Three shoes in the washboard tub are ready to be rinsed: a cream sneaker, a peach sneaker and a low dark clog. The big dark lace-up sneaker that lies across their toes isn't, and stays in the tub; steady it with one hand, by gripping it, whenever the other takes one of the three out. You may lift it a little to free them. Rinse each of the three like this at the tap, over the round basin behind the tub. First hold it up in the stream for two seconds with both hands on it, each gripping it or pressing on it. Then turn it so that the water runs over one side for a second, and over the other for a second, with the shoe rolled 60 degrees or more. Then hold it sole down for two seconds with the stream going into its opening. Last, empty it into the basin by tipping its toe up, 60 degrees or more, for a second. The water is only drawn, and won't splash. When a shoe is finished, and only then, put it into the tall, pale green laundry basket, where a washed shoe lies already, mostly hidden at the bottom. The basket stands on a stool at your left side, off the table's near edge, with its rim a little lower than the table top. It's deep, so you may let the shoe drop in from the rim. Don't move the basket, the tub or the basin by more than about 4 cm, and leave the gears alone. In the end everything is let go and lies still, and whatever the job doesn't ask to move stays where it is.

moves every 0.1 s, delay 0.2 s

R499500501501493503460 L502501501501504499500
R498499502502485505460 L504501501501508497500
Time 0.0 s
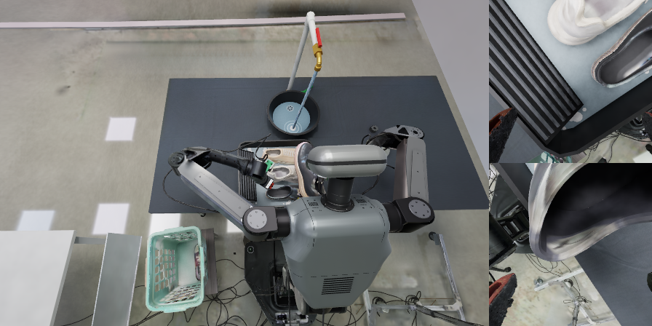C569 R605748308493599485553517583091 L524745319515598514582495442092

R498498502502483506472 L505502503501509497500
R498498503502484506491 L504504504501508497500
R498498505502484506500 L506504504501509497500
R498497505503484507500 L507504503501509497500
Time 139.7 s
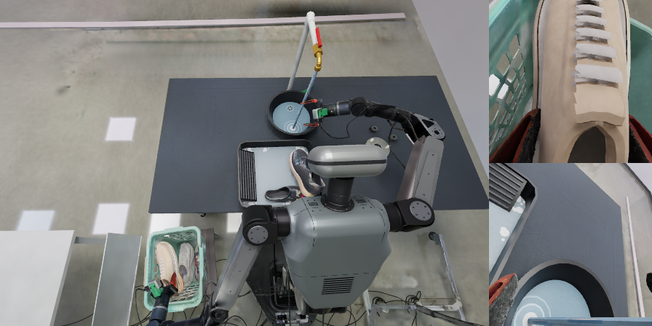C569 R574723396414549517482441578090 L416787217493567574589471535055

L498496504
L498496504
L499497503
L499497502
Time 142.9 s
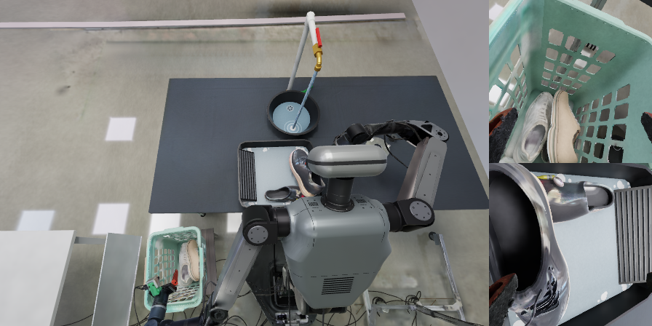C569 R587738333452583472413451503090 L415785219492566575590472534091

R502501498
hold
hold
hold
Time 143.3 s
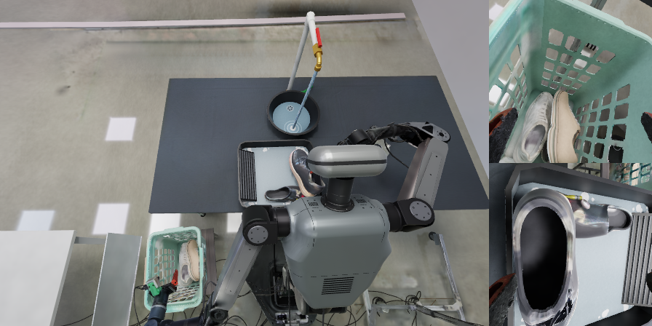C569 R590739328458586471411454492090 L415785219492566575590472534091

L496496502500502501500
L484483509498505505500
L467464521497510510500
L453444537495516516500
L447429554494521520500
L451418572493526522500
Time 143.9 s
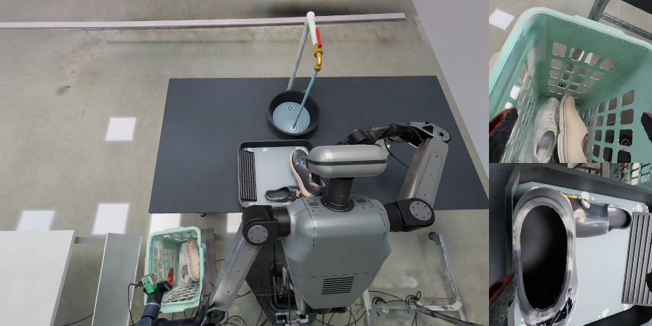C569 R591739328458586472411454492090 L408777223493567574594480527091

L463414589493531523500
L481416605493535523500
L504424614493537521500
L528436617493539519500
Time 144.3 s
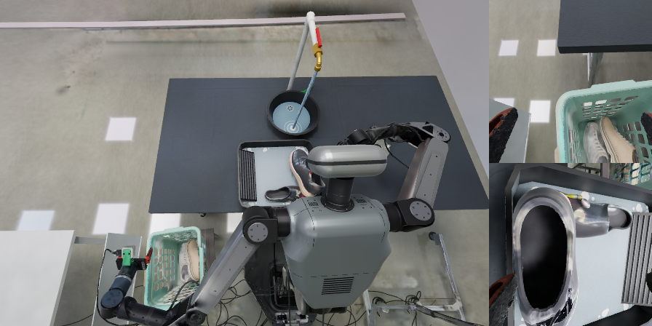C569 R591739328458586472411454492090 L391747251497572570599510494091

L550451613493540516500
L568467602493540512500
L580481586493539509500
L585493567493536506500
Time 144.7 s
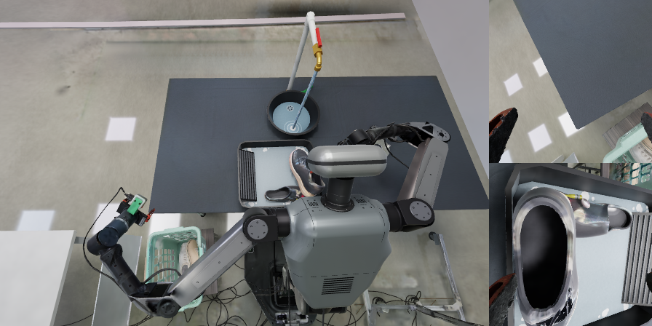C569 R591739328458586472411454492090 L403724294512577562579531446091

L582500549494532504500
L572504533494527502500
L556506520495520501500
L534505510497512501500
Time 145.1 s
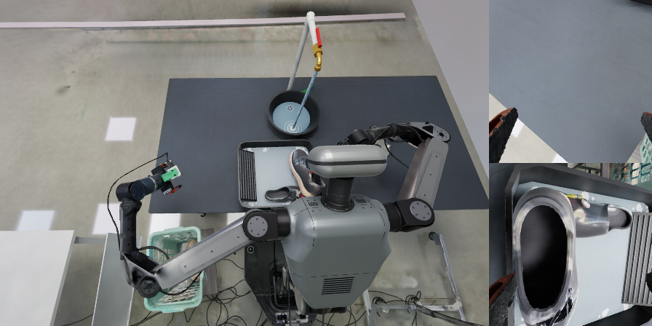C569 R591739328458586472411454492090 L434720319531583547544531416091

L515503503498505500500
L504501501
hold
hold
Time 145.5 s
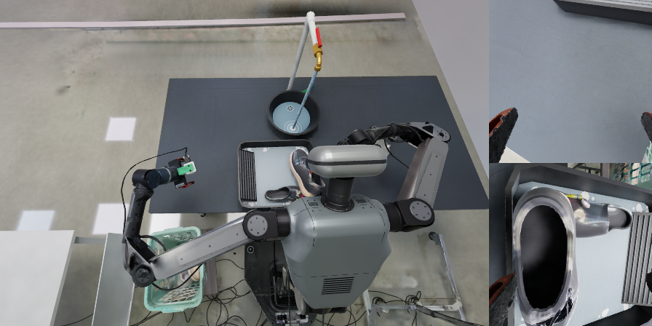C569 R591739328458586472411454492090 L445722323536585539532529410091

hold
L504504503499501500500
L511513512496502502500
L524527523492504505500
L543542530489508505500
L565558530488512503500
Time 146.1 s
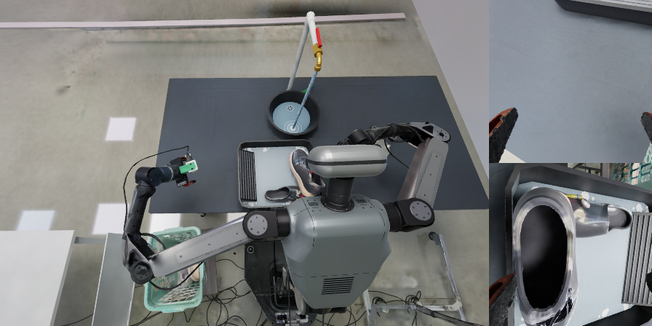C569 R591739328458586472411454492090 L447725326534586537533526409091

L587571521487515499500
L609579503486517493500
L625578482486517487500
L633568461485517482500
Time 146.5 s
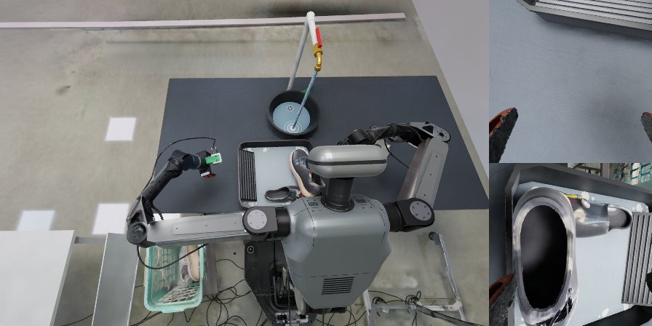C569 R591739328458586472411454492090 L471745338535591523523515404091

L630552445485515478500
L615534439486512478500
L590518443487509481500
L557508460491505487500
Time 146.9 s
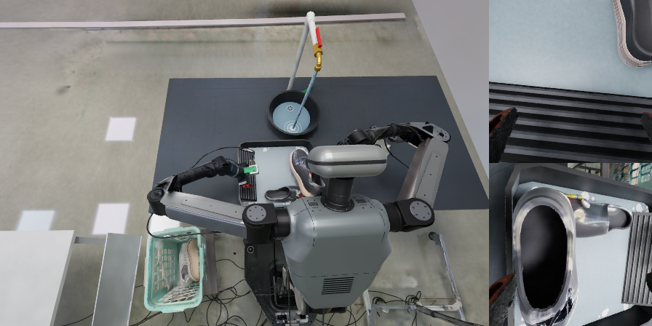C569 R591739328458586472411454492090 L518768327558582502509496400091

L526504481496503494500
L507502493
hold
hold
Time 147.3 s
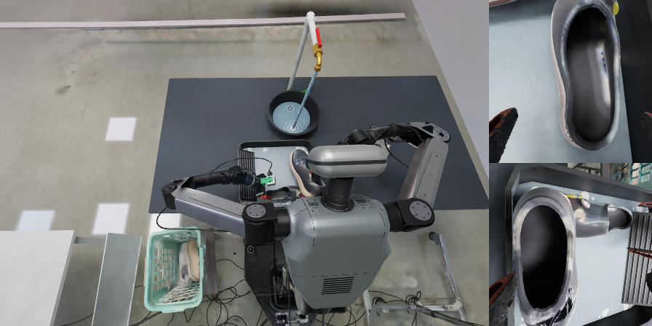C569 R591739328458586472411454492090 L537771315569572491502486401091

hold
R498505499500499499460 L503503499502502499500
R497510498500499498460 L506507498503503499500
R496514496499499499473 L508509498503504499500
R495514496499499499491 L509508497503504498500
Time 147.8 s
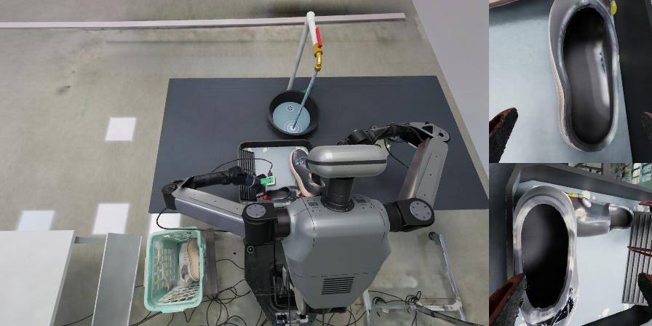C569 R591740328459587472411455491068 L538772315569572491500487401091

R495514495 L509508498503504498500
R494514495 L509509497503504498500
R494514494499499499500 L510509498502503499500
R495514495 L510508497502503499500
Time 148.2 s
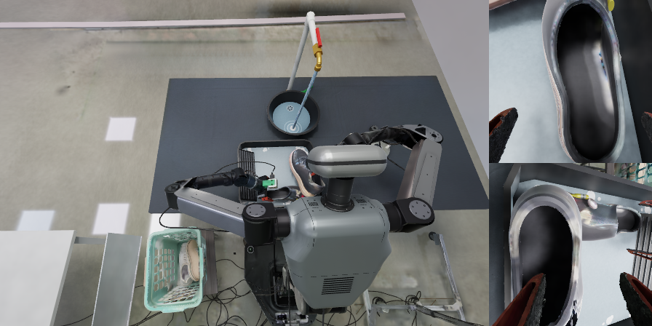C569 R589745327460587472411456491050 L541775314570571491495492400091

R494513494 L510508498502503499500
R494513495 L508509498
R496508496 L506506498
R496508496 L506505498
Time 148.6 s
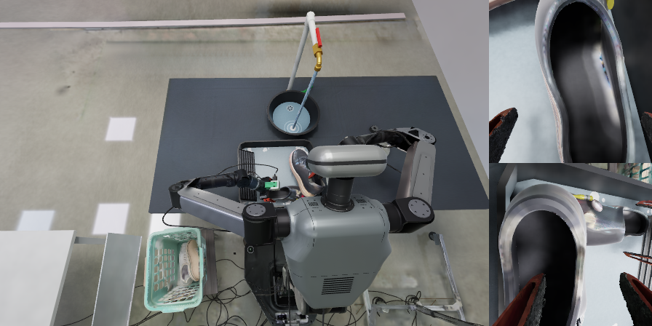C569 R587750326461587472410457490050 L544778313570570490491495401091

R496509497 L506505499
R496509496 L506506499
R496508496 L505505499
R496508496 L505505499
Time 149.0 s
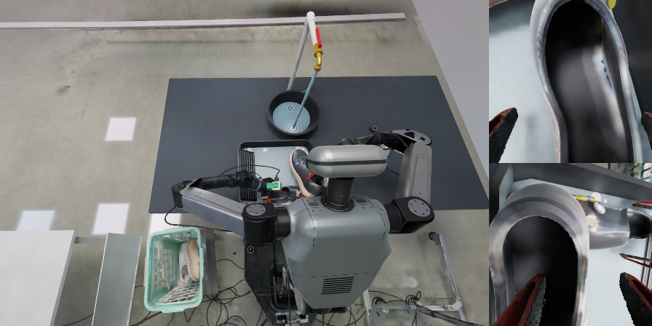C569 R586753325461587471410457490050 L546780313571570490490496401091

R496507496 L505505499
R496506497 L505505499
R497506497 L504504499
R497506497 L503504499
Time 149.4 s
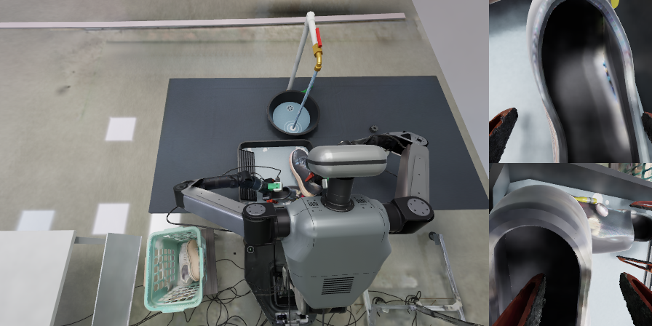C569 R585756324461587471410457490050 L548781313571570490490496401091

R497505497 L503503500
R497504498 L503503500
R497504498 L503503500
R498504498 L503503499
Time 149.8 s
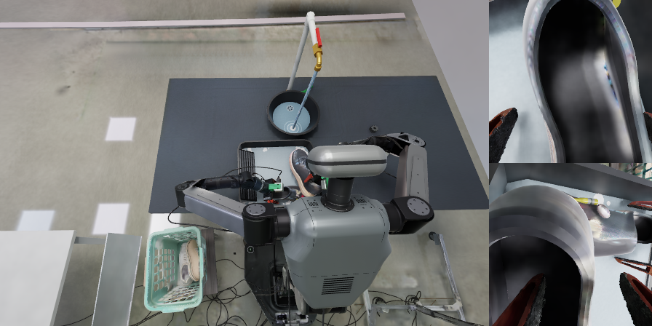C569 R584758323461587471410457490050 L549782313571570490490496401091

R498504498 L502503499
R498503498 L502503500
R498503498 L501503500
R498503498 L501502500
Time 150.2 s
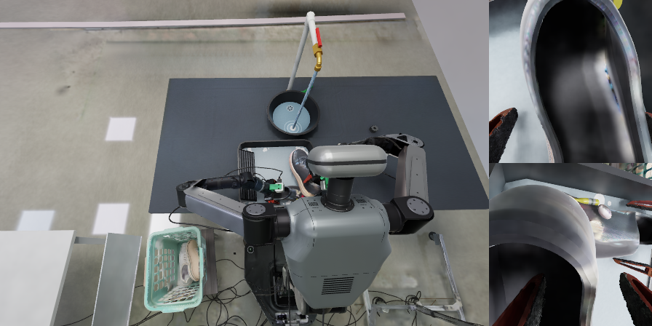C569 R584759323461587471410457490050 L550783312571570490490496401091

R498503499 L501502500
R498503498 L501503500
R498503498 L502503500
R498503498 L502502499
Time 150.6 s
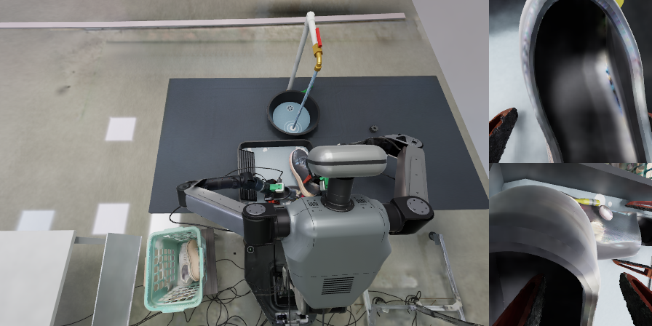C569 R583760322461587471410457490050 L550784312571570490490496401091

R498503498 L502502499
R498503499 L501503500
R497503498 L501503500
R497503498 L501503500
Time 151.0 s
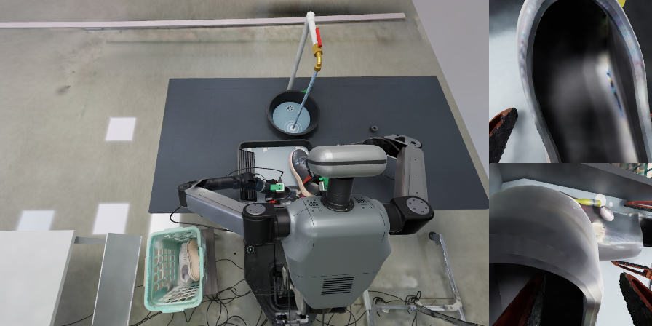C569 R583761322461587471410457490050 L551784312571570490490496401091

R498502498500499499460 L501502500500500500460
R499501499500500499460 L500501500500500500460
R499500499500500500463 L500501500500500500460
R499500500500500500482 L500501500500500500460
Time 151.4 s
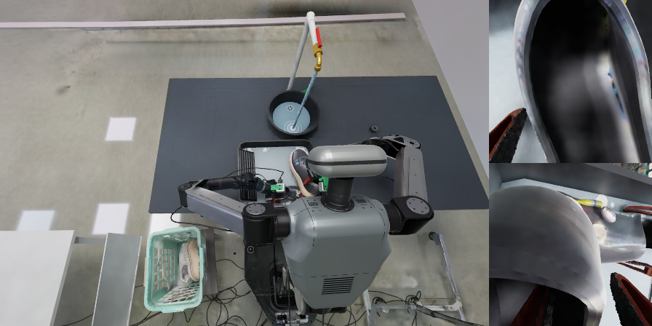C569 R583762322461588471410457490027 L551785312571570490490495401075

R502501500500499499490 L500501500500500500460
R502501500500500499491 L500501500500500500460
R502501500500500499491
R502501500
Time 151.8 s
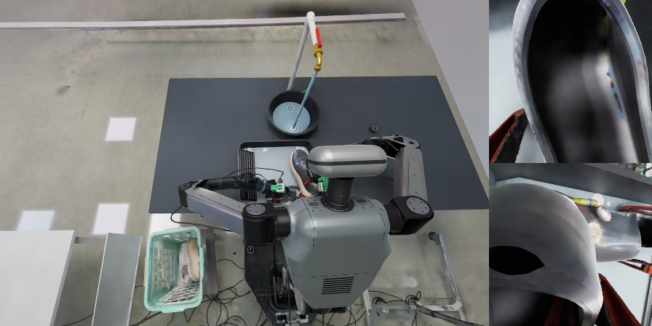C569 R582761322460587471411456490010 L551785312571570490490495401073

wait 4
R503497503502500500491 L497500500500500501490
R505492507504500500491 L494498501
R506489511506500500491 L493497501500500502490
R504485513506500502491 L492496501
R503488512505501502491 L487494501501500504490
R502492510504501502491 L483491502501500504490
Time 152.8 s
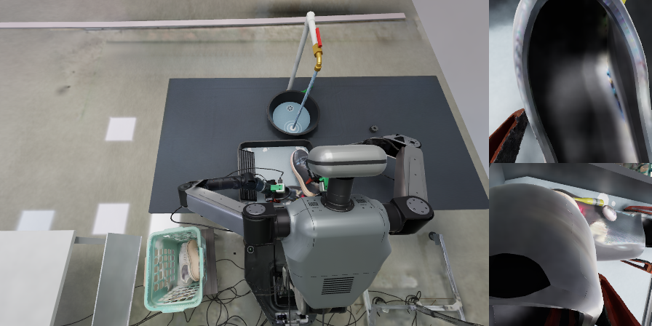C569 R583760322462588473410458488010 L551785312571570490490495401073

R501495508503501501491 L483489504501500504490
R501495508 L484488505501499504490
R501495508 L487486505501500503490
R501495507 L489484506501500502490
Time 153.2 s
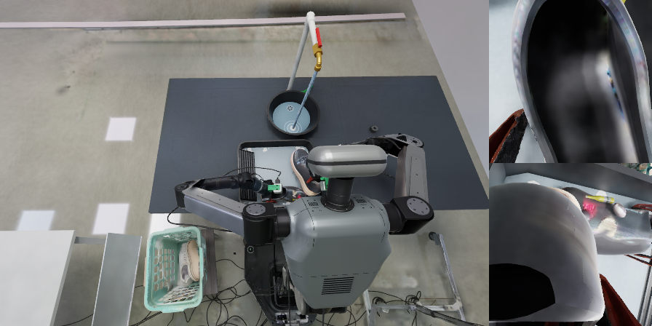C569 R584759323461588474411457487010 L545784312566574489490495401073

R501496507 L490483506501500502490
R500498505 L491483506502500502490
R500499504 L491482507
R500499503 L492482506
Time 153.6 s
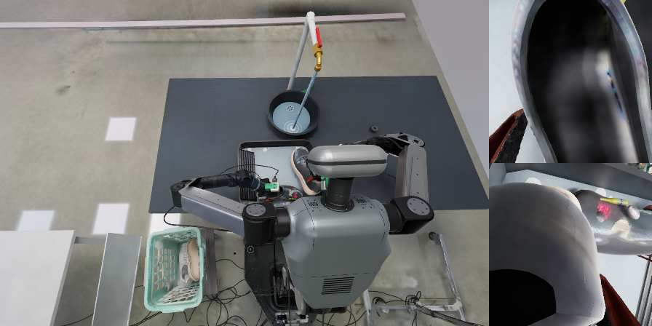C569 R584758324461589475411457487010 L540781312562577489490494401073

L492482507501500500490
L492482506
L493481507
L493481507
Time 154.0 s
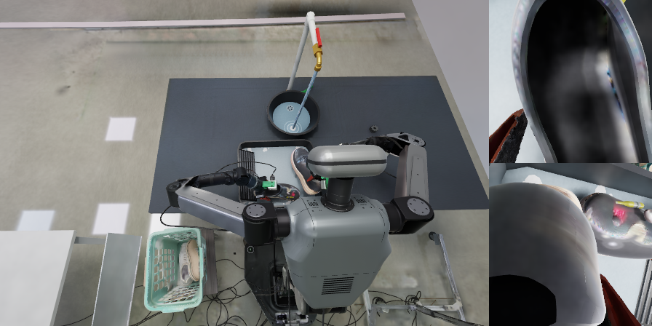C569 R584758324460589476411457487010 L537776314561578489491493401073

L493481507
L493481507
L493481507
L494481507
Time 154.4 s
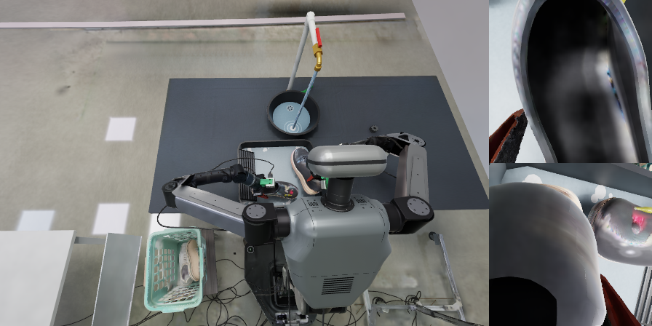C569 R584757324460589476411457487010 L534772315561578489491493401073

L494481507502500498490
L495481507502500497490
L495481507501499496490
L495481508501499496490
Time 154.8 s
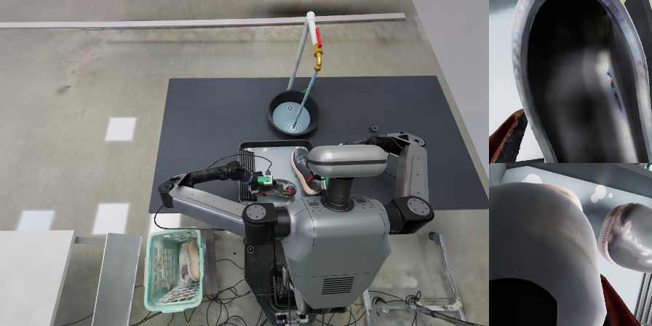C569 R584757325460589476411457487010 L531767317562578489490493401073

L495481509501499496490
L495481509502499496490
L497486507502499497490
L498487506501499497490
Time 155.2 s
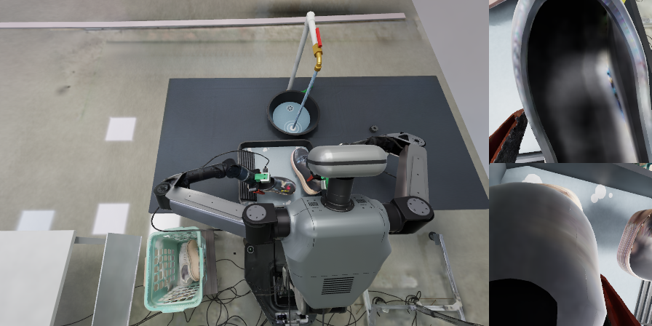C569 R584757325460589477411457487010 L529762318565575488490493401073

L499485505501500496490
L498485507501499497490
L498486507501499497490
L498487506502499497490
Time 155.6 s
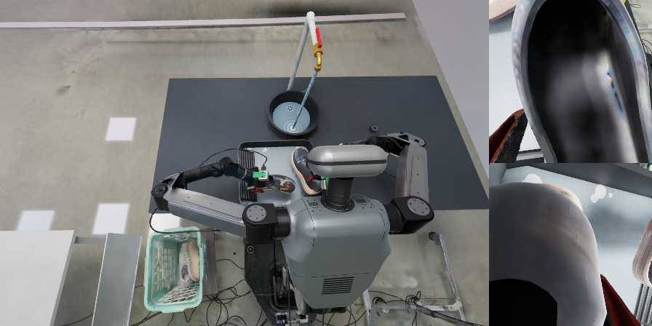C569 R584757325460589477411457487010 L527759319568573488489494401073

L499487505501499497490
L499488505
L500488505501499498490
L500489504502500497490
